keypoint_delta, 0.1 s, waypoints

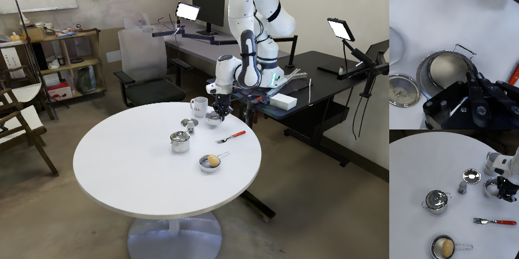R 145 745 1269, 0 100 0, 79 0 -62, 3. Camera 799, 0 54 84, 100 0 0

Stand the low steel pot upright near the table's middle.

R495522500505500497498500502
